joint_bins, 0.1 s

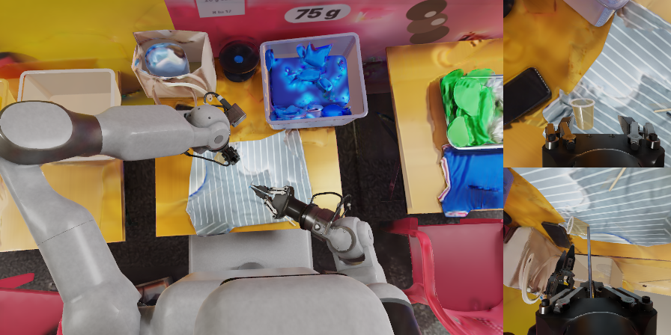R joints -100 76 29 132 158 4 52, 285 -16 224, 50 74 -45, -86 41 -30, 5. L joints -39 -66 102 -101 -124 41 -22, 403 56 142, 3 -9 -100, -77 -64 4, 66. Camera 150 -6 1231, 18 -1 -98, -5 -100 0

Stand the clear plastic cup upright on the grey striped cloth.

128 128 128 128 128 128 128 0 126 125 131 128 127 126 132 193
